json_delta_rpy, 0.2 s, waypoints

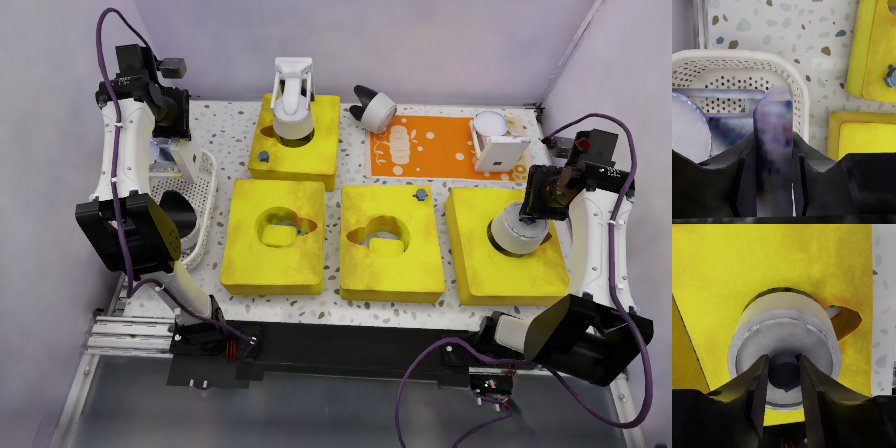R 262 -375 183, 49 -6 -87, -13 -99 -1, 27. L 411 400 227, 58 7 -81, 5 -100 -5, 24. Camera -165 18 893, 47 3 -88, 4 -100 -1

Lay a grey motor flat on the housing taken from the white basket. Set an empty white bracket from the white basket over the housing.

{"right": {"position": {"x": 0.0, "y": -0.4, "z": 0.0}, "rotation": {"roll": -0.1, "pitch": 0.0, "yaw": -0.1}, "grip": 0.45}, "left": {"position": {"x": -0.1, "y": -6.8, "z": 4.7}, "rotation": {"roll": -0.9, "pitch": -0.4, "yaw": 0.3}, "grip": 0.00}}
